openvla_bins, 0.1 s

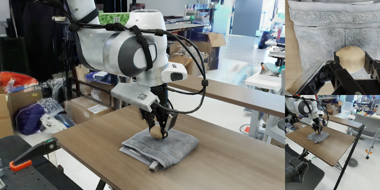R 46 108 728, 11 88 47, -72 -25 65, 43. Camera 400, 0 -94 -35

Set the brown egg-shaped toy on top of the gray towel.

128 128 128 128 128 127 9
